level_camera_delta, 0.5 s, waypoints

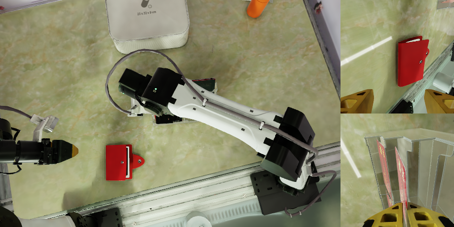R -2 702 139, 7 99 11, -6 -10 99, 1. L -287 722 11, 72 70 1, 70 -72 3, 50. Camera 808, 0 99 17, 100 0 0

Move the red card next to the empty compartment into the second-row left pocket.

R500518500500500500499 L500500500500500500501
